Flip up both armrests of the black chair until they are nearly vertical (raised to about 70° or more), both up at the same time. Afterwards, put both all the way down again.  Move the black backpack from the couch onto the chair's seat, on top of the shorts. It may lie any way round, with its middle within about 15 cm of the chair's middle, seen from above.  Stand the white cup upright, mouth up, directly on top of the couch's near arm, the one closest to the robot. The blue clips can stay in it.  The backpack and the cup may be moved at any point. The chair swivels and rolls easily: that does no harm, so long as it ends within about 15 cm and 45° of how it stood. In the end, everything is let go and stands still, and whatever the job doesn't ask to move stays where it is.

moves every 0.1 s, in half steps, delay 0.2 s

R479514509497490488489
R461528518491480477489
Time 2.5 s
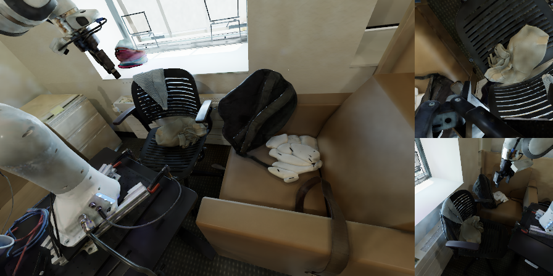C544 R397558414513599507434504575088e357461298

R445540525488470467492
R436544531486468461500
R436544535486468461500
R438542541488468461500
R439540545488468463500
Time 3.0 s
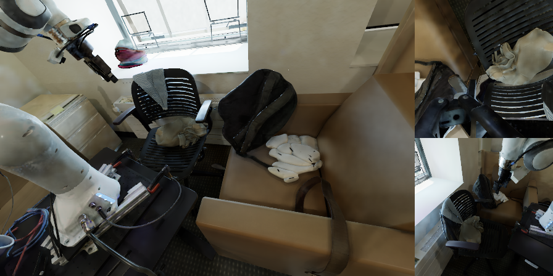C544 R388565416530595503424522562077e356460302

R441540547488468463500
R441540549486468465500
R439540551486468465500
R437540549484468465500
R435540548484470465500
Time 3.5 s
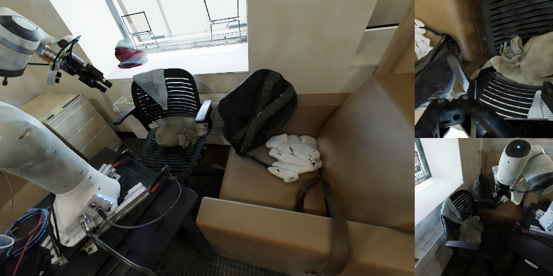C544 R376573421553585506421546541077e357459314

R433540548484472467500
R433538546486474471500
R443532545489482485500
R437542549489484489500
R437550545485482485500
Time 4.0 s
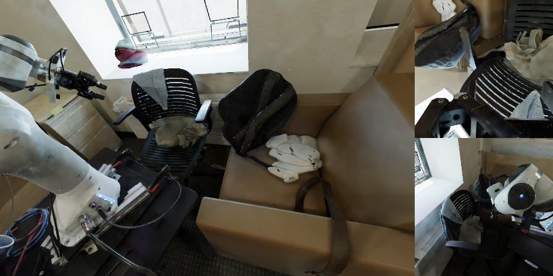C544 R365578426573568513431570519077e367459338

R430554542483476475500
R424558538484474469500
R424556540484472465500
R426554542486472461500
R429550544486470461500
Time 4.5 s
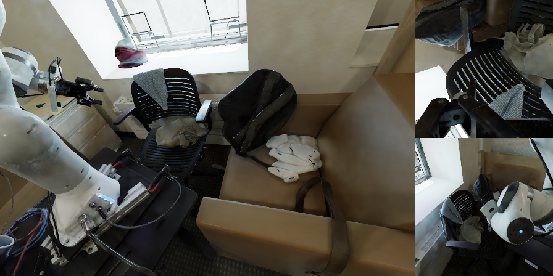C544 R354587432579558521441580502077e377471366

R431548546484470459500
R433546548482470459500
R433544548482470459500
R433542548482470457500
R431542548484470457500
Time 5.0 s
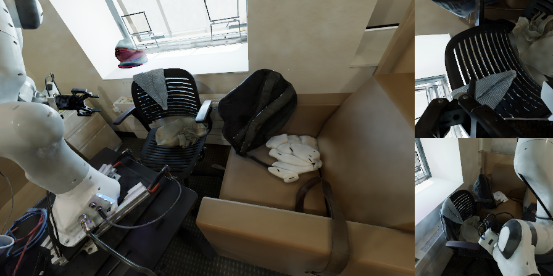C544 R341596437585541534463591484077e364487382

R431540546484468457500
R429540546484468457500
R432548542486470459500
R434554538488474461500
R446548533492480467500
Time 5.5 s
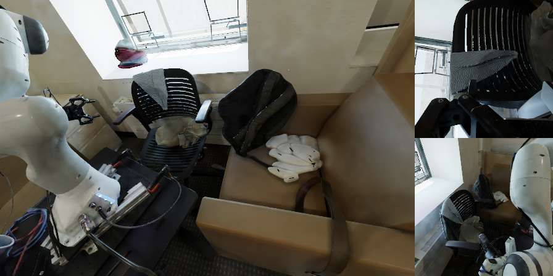C544 R328605443583524550491595470077e350502387

R455558524493486474500
R461566516497492480500
R465570510497494484500
R473556511499496488500
R477548509501498490500
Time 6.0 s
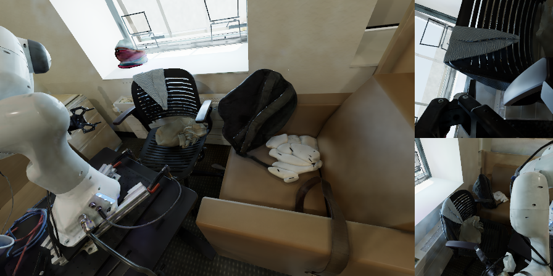C544 R320618445580516558507593465077e339515387

R481540509502500492500
R483534509502502494500
R486530507502502494500
R488524507502500494500
R489518509502500494500
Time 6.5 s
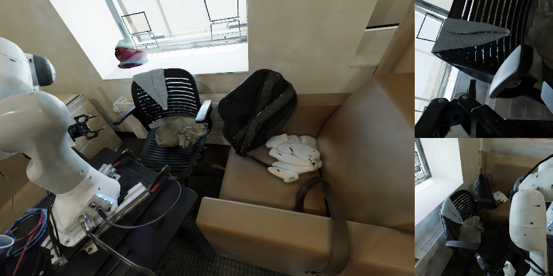C544 R317628444579516559509593464077e334524386

R491514510504500494500
R491512510
R491510510
R491510510
R493506510
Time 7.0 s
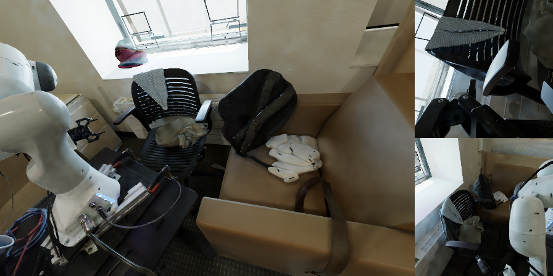C544 R316632443580515558509593464077e333528386

R493500512
R495496512
R495492512
R497492512
R497492512
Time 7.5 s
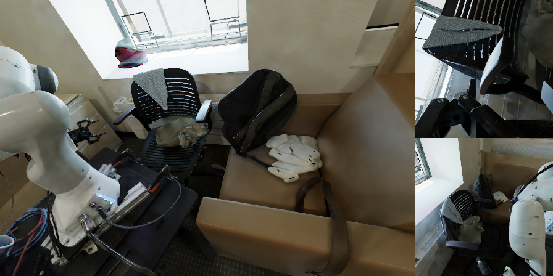C544 R315634443580515558509593464077e332531385

R497494510
R498496506
R498498502
hold
hold
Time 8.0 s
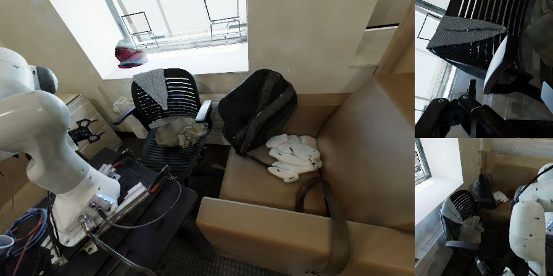C544 R315633444580512559511593466077e331531385

hold
hold
R537506526
R573510552
R594516567
R602520572496500504500
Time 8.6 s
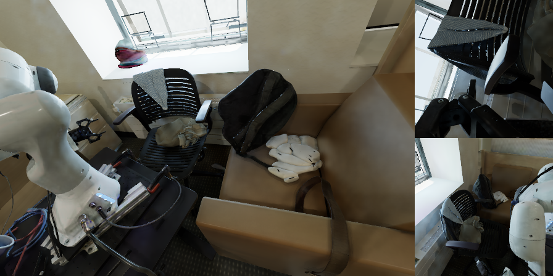C544 R317633446580510559512593467077e332532386

R597518563494498506500
R587514557494498506500
R556506533488494501500
R529498514480494495500
R508494498474492491460
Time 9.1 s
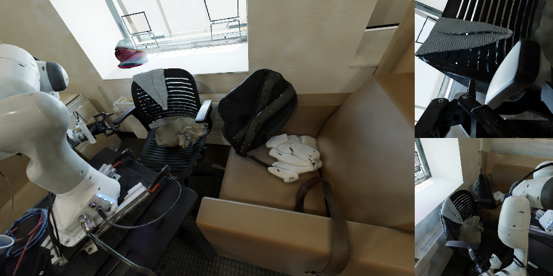C544 R335637460582510557513593466077e339532390

R496492494472490490460
R496494492474492491460
R500494492476492491460
R502486496468492490460
R504478500459492490460
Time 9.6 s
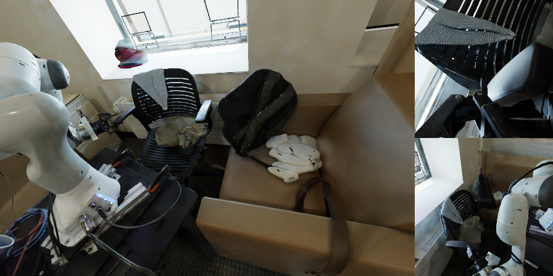C544 R335637460581510558522586454043e340531391

R508454508448492493463
R509436515436492494463
R511418521430492500462
R511406525428490504461
R510406529426488506460
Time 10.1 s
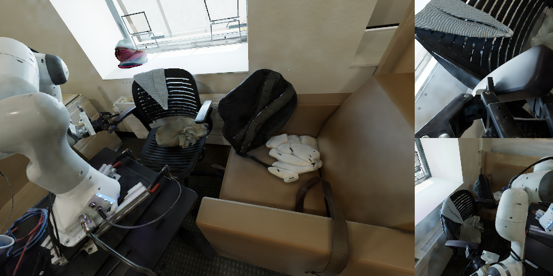C544 R336635463580521556524574438040e344524392

R510408529426484506460
R508416531428484506490
R508420535428482506490
R508428538430482506490
R508432544430482506490
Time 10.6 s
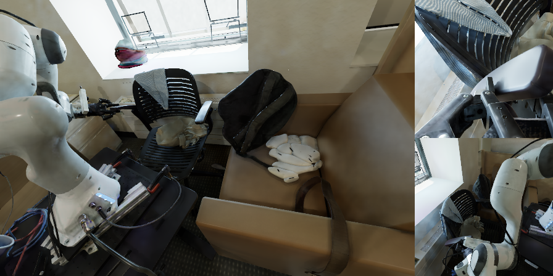C544 R337623471577545544520549415040e356510393

R509438551430482506490
R509444557430482506490
R509452563430484506490
R510458567429484508490
R512466573429486508490
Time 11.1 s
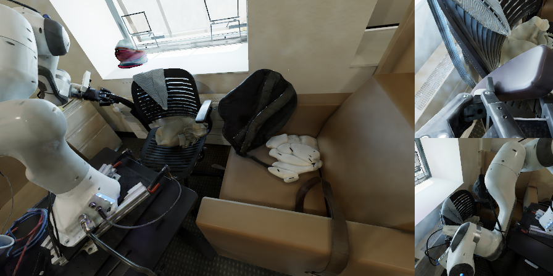C544 R339614480572563528522517404040e362507393

R514472579429488508490
R511480561448490505490
R510486541464490502490
R505490522482496501537
R501490512492502502537
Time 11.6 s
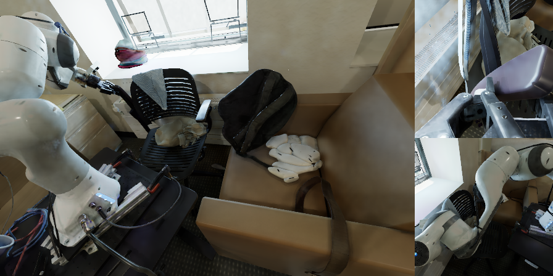C544 R340611490569572509523490403040e361515396

R500490506508514504537
R496492504526532505529
R487454489524530505520
R477412477518522505510
R470374466510514505500
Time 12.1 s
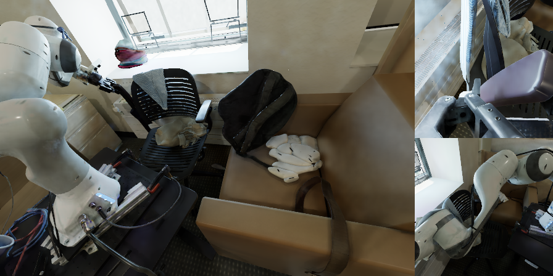C544 R341609493569572508517495402077e359517396

R466346458506510504500
R469340436504508504500
R476348419502506504500
R484362399
R492372387
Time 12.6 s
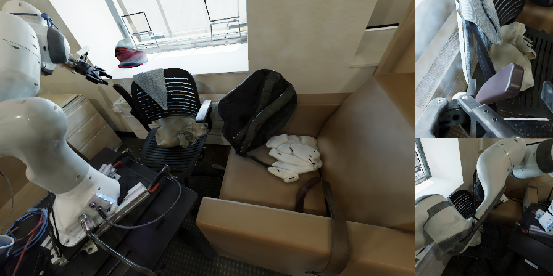C544 R335586488569572507512499401078e358506392

R505412408
R514450433
R519482455
R518502467
R512508473
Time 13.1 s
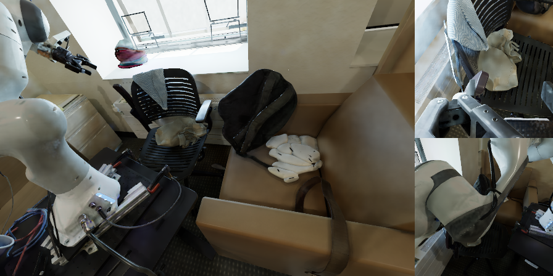C544 R333568478569572507513498401078e361492385

R505504478
R499500484
R495500490
R494500496
R494502500
